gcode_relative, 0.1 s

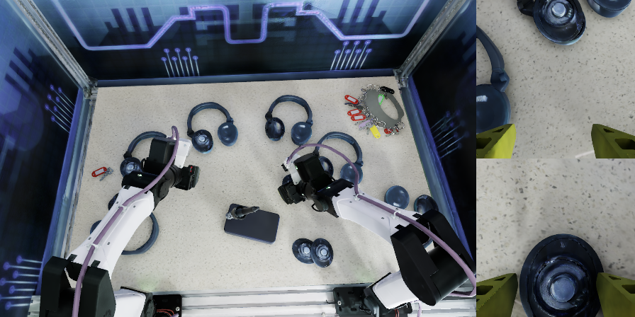R 333 -129 19, 42 22 -88, 47 -88 0, 59. L 365 202 100, 48 -15 -86, -28 -96 1, 58. Camera 38 42 917, 40 0 -92, -4 -100 -1

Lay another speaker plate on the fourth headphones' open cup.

T1 G91 G1 X0.0 Y0.0 Z0.0 A0.0 B0.0 C0.0 S59.2
T2 G91 G1 X0.0 Y0.0 Z0.0 A0.0 B0.0 C0.0 S59.4
